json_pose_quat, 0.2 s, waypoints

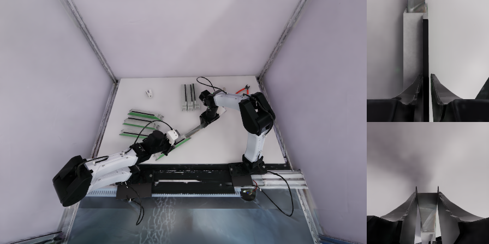R 290 -112 36, 1 0 -100, -85 -53 -1, 26. L 153 89 55, 39 -68 -62, -87 -50 0, 7. Camera -145 29 852, 49 -1 -87, -7 -100 -3
{"right": {"position": [0.290, -0.112, 0.036], "rotation": [0.003, -0.874, 0.487, -0.002], "gripper": 0.026}, "left": {"position": [0.153, 0.089, 0.055], "rotation": [0.219, 0.779, -0.450, 0.378], "gripper": 0.007}}

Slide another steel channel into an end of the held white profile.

{"right": {"position": [0.268, -0.079, 0.037], "rotation": [0.004, -0.864, 0.502, 0.017], "gripper": 0.000}, "left": {"position": [0.153, 0.089, 0.054], "rotation": [0.214, 0.787, -0.448, 0.366], "gripper": 0.000}}
